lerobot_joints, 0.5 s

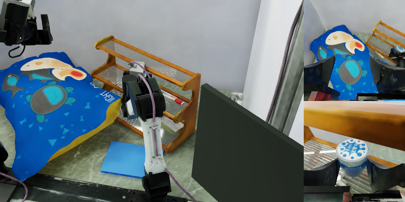R joints 29 109 52 60 32 -2, 487 -138 185, 100 -6 4, -6 -100 0, 65. L joints -41 76 110 -59 -44 -21, 296 199 456, 95 10 -30, 13 -99 5, 88. Camera -710 -437 1030, 77 17 -61, 21 -98 0
{"right_j1.pos": 29.0, "right_j2.pos": 108.8, "right_j3.pos": 51.5, "right_j4.pos": 59.8, "right_j5.pos": 32.3, "right_j6.pos": -1.8, "right_grip.pos": 74, "left_j1.pos": -41.3, "left_j2.pos": 75.7, "left_j3.pos": 110.0, "left_j4.pos": -59.4, "left_j5.pos": -44.2, "left_j6.pos": -20.6, "left_grip.pos": 100}

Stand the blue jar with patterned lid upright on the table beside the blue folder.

{"right_j1.pos": 31.2, "right_j2.pos": 103.0, "right_j3.pos": 44.1, "right_j4.pos": 59.8, "right_j5.pos": 35.3, "right_j6.pos": -1.2, "right_grip.pos": 61, "left_j1.pos": -41.3, "left_j2.pos": 75.7, "left_j3.pos": 110.0, "left_j4.pos": -59.4, "left_j5.pos": -44.2, "left_j6.pos": -20.6, "left_grip.pos": 100}
